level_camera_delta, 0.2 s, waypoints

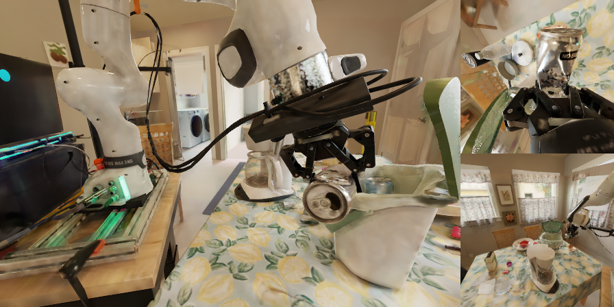R 180 153 298, 39 92 -1, -78 33 53, 60. Camera 407, -1 27 96, 100 4 0

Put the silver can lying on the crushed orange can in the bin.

R550470540506522487499
